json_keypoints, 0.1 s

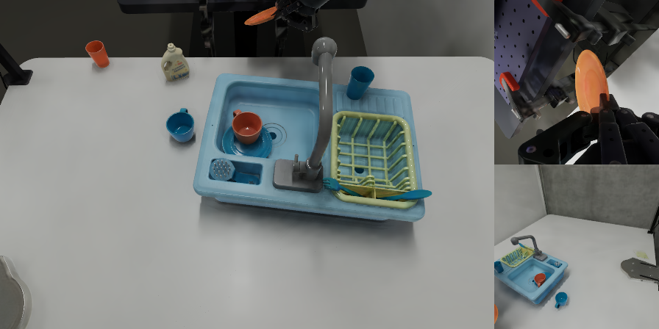R 298 52 155, -45 -38 -81, 64 50 -59, 3. Camera 867 -19 590, -46 0 -89, 1 100 0
{"arm": {"points": [351.6, 96.8, 252.2, 290.5, 46.1, 161.5, 304.8, 57.3, 148.3]}}

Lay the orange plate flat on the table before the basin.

{"arm": {"points": [361.1, 127.4, 179.9, 320.1, 40.8, 106.9, 326.6, 52.6, 92.0]}}
